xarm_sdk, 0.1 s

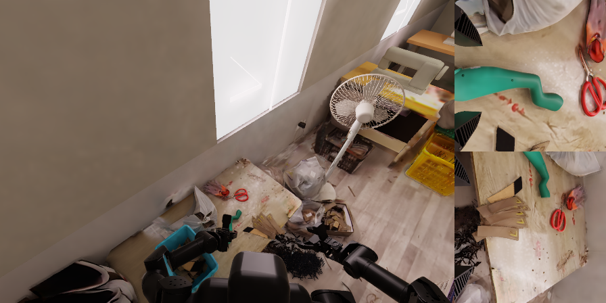R 410 -295 234, 57 47 -67, 64 -77 0, 88. L 461 105 82, 55 -6 -83, -12 -99 -1, 78. Camera -62 69 1410, 66 4 -75, 6 -100 0
right.set_servo_cartesian([410.2, -295.3, 234.1, -180.0, -47.6, 39.7])
right.set_gripper_position(795)
left.set_servo_cartesian([460.7, 105.1, 81.8, -179.6, -33.7, -7.0])
left.set_gripper_position(702)

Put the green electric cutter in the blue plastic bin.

right.set_servo_cartesian([410.3, -295.4, 234.1, -180.0, -47.6, 39.7])
right.set_gripper_position(788)
left.set_servo_cartesian([461.7, 103.1, 77.4, -180.2, -33.8, -5.3])
left.set_gripper_position(707)
